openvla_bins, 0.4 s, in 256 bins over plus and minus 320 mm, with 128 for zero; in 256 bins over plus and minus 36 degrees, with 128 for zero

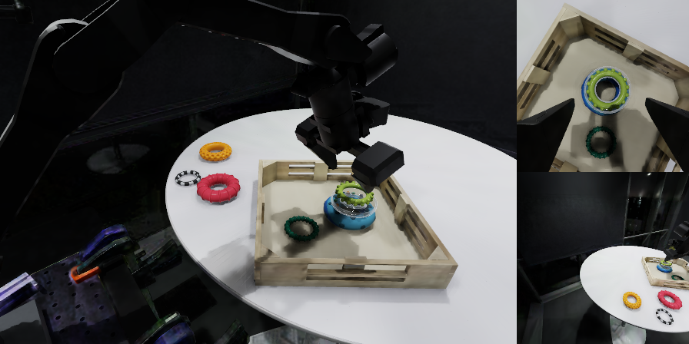R 159 5 493, 37 68 63, 46 45 -77, 84. Camera 367, -1 -85 -52

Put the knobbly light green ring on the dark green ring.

131 134 134 128 128 128 254
